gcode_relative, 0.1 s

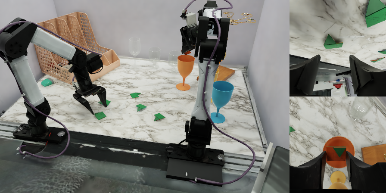R 475 -231 218, 50 58 -64, 76 -65 0, 39. L 168 122 44, -2 -24 -97, 78 -61 14, 61. Camera -641 -243 687, 81 16 -56, 19 -98 0

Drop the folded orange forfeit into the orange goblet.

T1 G91 G1 X-0.3 Y-0.2 Z0.2 A0.0 B0.0 C0.0 S34.5
T2 G91 G1 X-0.8 Y0.3 Z0.6 A0.1 B0.3 C0.0 S61.4
